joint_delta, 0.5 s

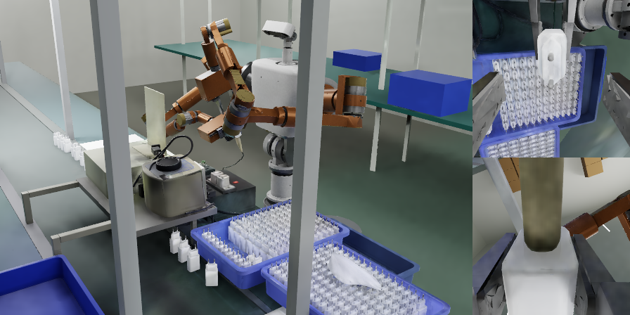R joints 141 -72 -135 -119 67 28 -161, 240 58 377, 0 100 0, -94 1 35, 23. L joints -12 89 -43 -86 -118 113 -24, 276 61 483, -33 -2 -94, -94 0 33, 48. Camera 1241 1540 933, -53 -78 -34, -83 56 0

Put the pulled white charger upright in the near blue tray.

R500500500500500500500494 L550504524440533463482499
